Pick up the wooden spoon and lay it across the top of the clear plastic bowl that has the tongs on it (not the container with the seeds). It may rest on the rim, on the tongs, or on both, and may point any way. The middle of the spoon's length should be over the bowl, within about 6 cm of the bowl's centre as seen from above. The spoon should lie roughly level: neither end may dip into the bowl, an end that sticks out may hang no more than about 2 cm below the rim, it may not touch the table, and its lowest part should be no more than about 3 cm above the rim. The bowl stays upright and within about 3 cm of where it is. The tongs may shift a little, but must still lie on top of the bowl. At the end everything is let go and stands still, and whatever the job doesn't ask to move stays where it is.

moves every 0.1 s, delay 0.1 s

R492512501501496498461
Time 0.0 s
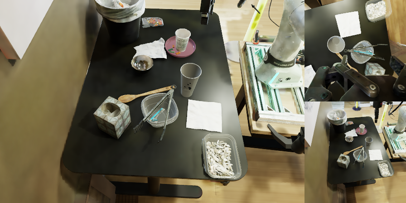C554 R552623420503597475465478409088e669553446

R483524503503491496461
R475535504504487494464
R468541505505485493475
R463542505505484493486
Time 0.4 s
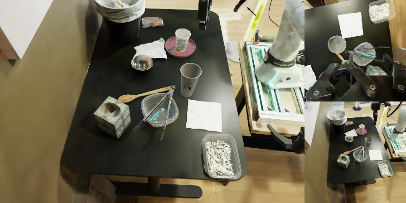C554 R548632421510597478473482405052e660553446

R461541504505483493500
R461540504505482493500
R462538504506482494500
R469528503505486496500
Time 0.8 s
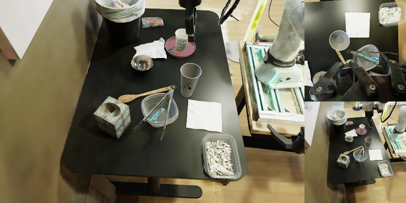C554 R539645423520597485486488402051e644553446

R469527503504487496500
R469528504504486495500
R466532505505484494500
R472526504504487495500
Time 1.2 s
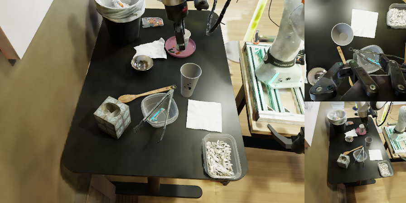C554 R533653424525596491497491400051e632555446

R472529503504486494500
R471530504504486494500
R469532506505484493500
R475525505504487494500
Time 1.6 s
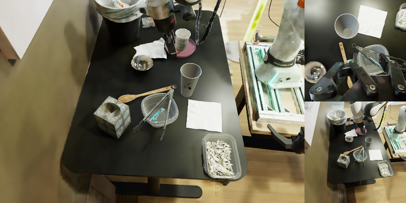C554 R525664425531595498510495401051e617560445

R474527504505487493500
R472529505505486493500
R469532506505484492500
R474525504504487493500
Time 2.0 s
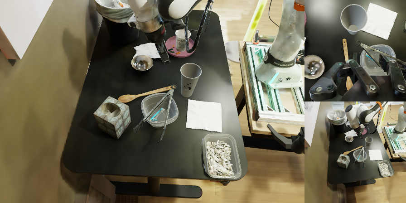C554 R519672426535593505520498402051e607566445

R473528504503490495500
R471529505502493496500
R469532506502494497500
R474524506502496497500
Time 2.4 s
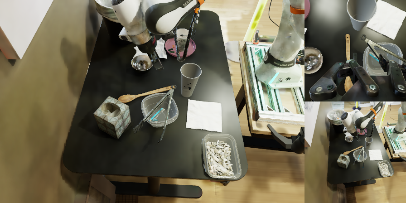C554 R512682426538592509527498404051e597575444

R473527506502497498500
R471529507502497498500
R469533508502497499500
R474526507502498499500
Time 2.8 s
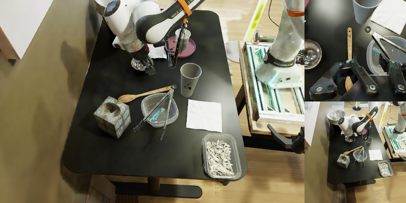C554 R506691427539592510528498404051e589583443

R473529507
R471531507
R468534507502497500500
R474528507502497499500
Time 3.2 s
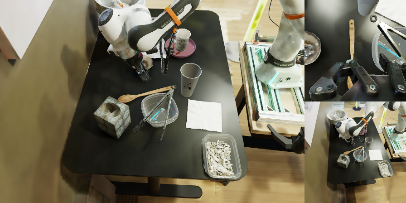C554 R498702428539591510528498404051e582594443

R474531507502497499500
R474533508502498499500
R473537508502498499500
R478530508502498499500
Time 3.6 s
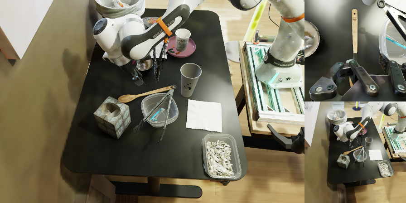C554 R493711429539591509528498404051e577604442

R480534508502497499500
R483535508503497500500
R484535508503497500500
R486532508503498500500
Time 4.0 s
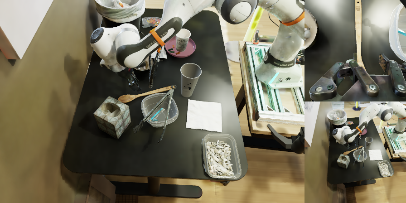C554 R489722430540591509528498404051e574616442

R490528508502498500500
R494522508502498500500
R497517507502497500500
R498512506502497500500
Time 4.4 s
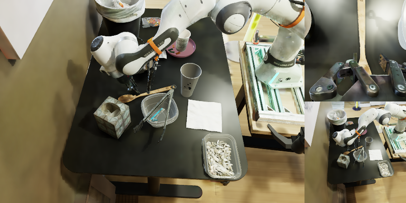C554 R488730431540591509528497404051e572624442

R497510506502497500500
R496509506502497501500
R496509506502497501500
R497510506503497501500
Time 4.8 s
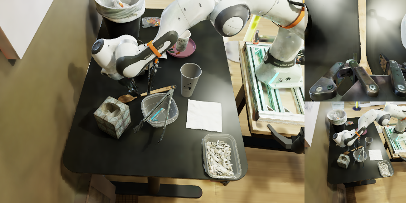C554 R489733432541591509528497404051e572626442

R497509507503498501500
R496507506502498502500
R495504506502498502500
R495502505502498502500
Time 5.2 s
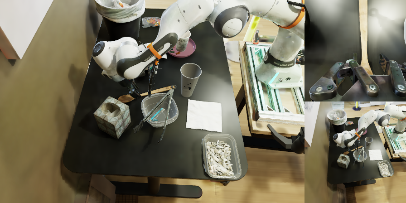C554 R489735432541591509528497404051e572627442

R496500505502498501500
R496500505502498501500
R496500505502498501500
R496500504502498501500
R497501503
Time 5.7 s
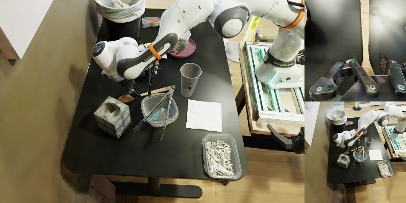C554 R488735433540591511529499404051e572627441

R498501501
hold
hold
hold
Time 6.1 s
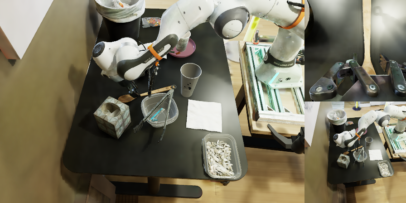C554 R488735433540591512530500405051e572628441

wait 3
R501502500
R502505500
R503507500500499500500
R504509500
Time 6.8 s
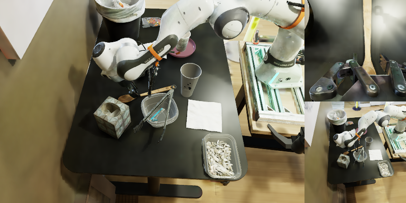C554 R488736433540591512530500405051e572628441

R505509500
R506509500
R507507500
R507506501
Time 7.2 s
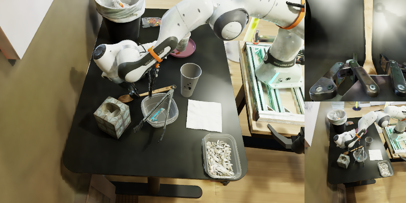C554 R488739433539591512531500405051e572629441

R507505501
R507504501
R507504501
R507505501
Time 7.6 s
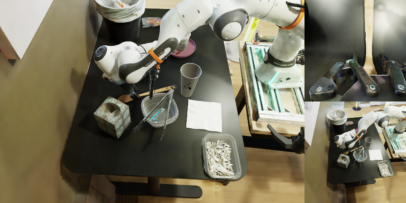C554 R489741433539591512531500405051e572630441

R508505501
R508505502
R508505502
R508505502
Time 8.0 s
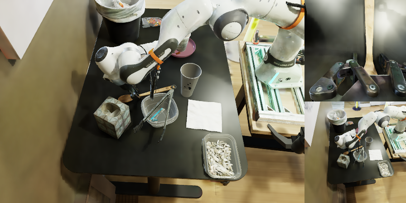C554 R489742433539591512531500405051e572630441

R508506502
R509508502
R509509502
R509510502
R509512502
R509513502
R509515502
R509516502
R509518502
R509519502
R509521502
R509522502
R500500500
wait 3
R501498500
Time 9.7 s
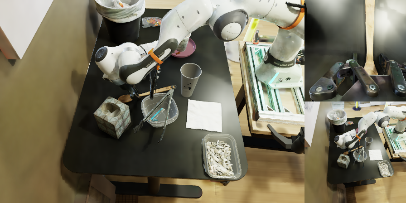C554 R488742434538591512531500405051e572630441

R500495500
R500495500
R501496500
R502496499
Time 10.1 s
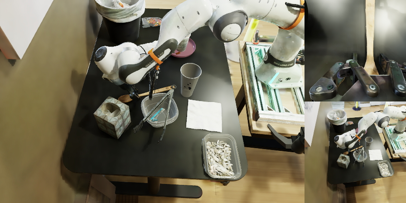C554 R488741434538591512531500405051e572631441

R502497499
R503497499500500499460
R503497500500500499460e500495500
R503497500500500499460
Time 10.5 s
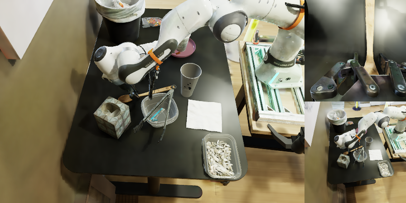C554 R488741433539591513531500405032e572631441

R502497500500500500464
R502498500500500500474
R502498500500500500481
R502498500500500500481
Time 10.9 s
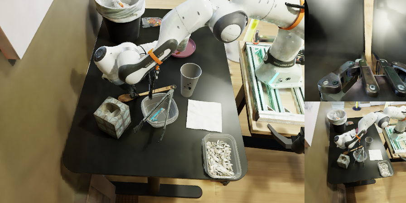C554 R488741433539591513531500405020e572631441

R502498500500500500481
R502498500
R502498500
R501499499
R500499499
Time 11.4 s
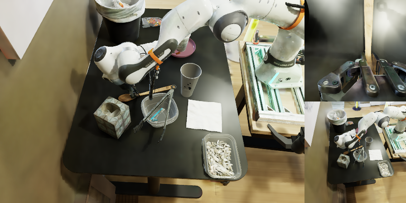C554 R488741434539591513531500405020e572631441

hold
hold
hold
hold
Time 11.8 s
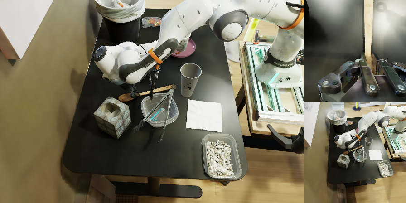C554 R488740434539591513531500405020e572630441

hold
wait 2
R500489499499497500490
R501478499499493500490
R502468499500486500490
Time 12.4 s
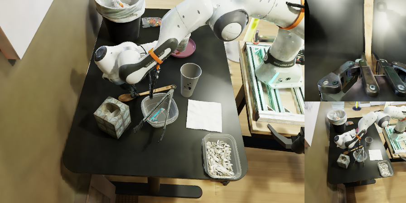C554 R488739433538591513533500406020e572628440

R504462498500479500490
R507460499501475500490
R509461499502473500490
R512463498502472499490
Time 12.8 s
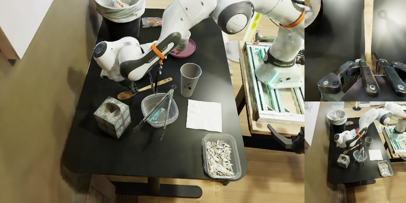C554 R488728432534592521554499416020e574616439

R513465497501471499490
R515466495501471499490
R516466493501471500490
R518467491501471500490
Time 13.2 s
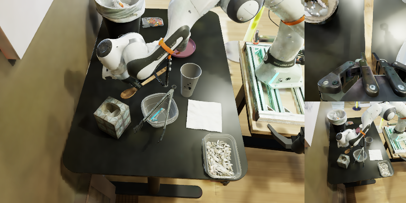C554 R490718430527592530575499433020e578604437

R519467489501471500490
R521470486501471500490
R521472484501471501490
R521477480501471501490
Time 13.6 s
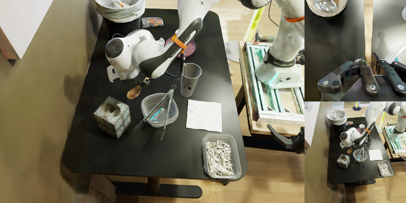C554 R495711426519591536590499456020e584592436

R521480477500471501490
R520483475500471501490
R518485474500470501490
R516487473501470502490
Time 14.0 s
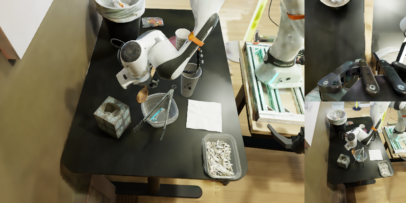C554 R501708420510592539598499478020e590584435

R515488471501470502490
R514489470501471502490
R514490469500471502490
R512491469500471502490
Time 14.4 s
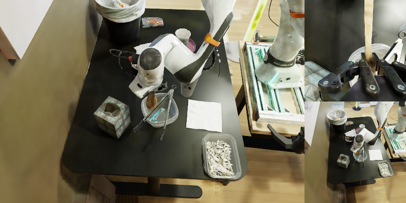C554 R508706410498592540600499509020e595578434

R511491469500471502490
R510492468500471502490
R510492467500470502490
R510493466500470502490
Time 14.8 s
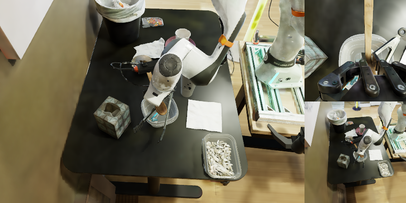C554 R512706403488592538595499532020e599574433

R509495466500470502490
R508498467500471502490
R506499469500473502490
R502499475500479503490
